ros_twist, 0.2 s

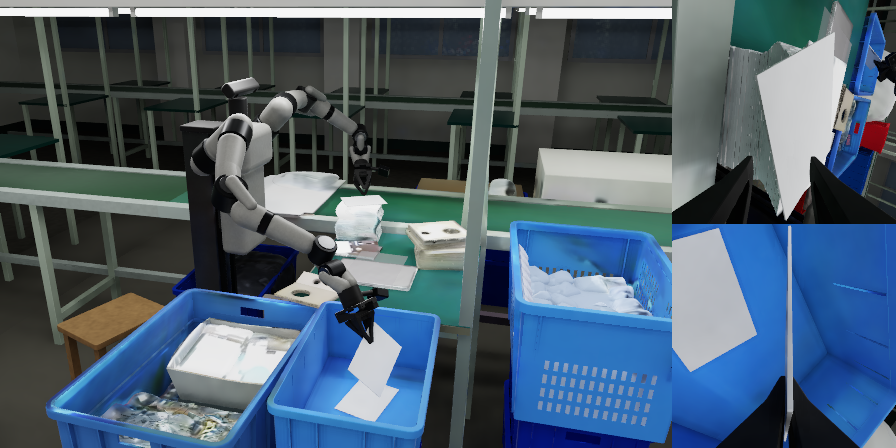R 551 -436 46, 51 -26 -82, 74 -35 57, 2. L 269 448 150, 34 -75 -57, 20 -54 82, 36. Camera 898 -1663 812, -31 89 -34, 94 33 0

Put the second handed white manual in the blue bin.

right_twist: {linear: {x: 0.013, y: -0.004, z: -0.054}, angular: {x: 0.00, y: 0.00, z: 0.00}}
right_gripper: {position: 0.000}
left_twist: {linear: {x: -0.002, y: 0.006, z: -0.013}, angular: {x: -0.16, y: -0.05, z: 0.08}}
left_gripper: {position: 0.037}
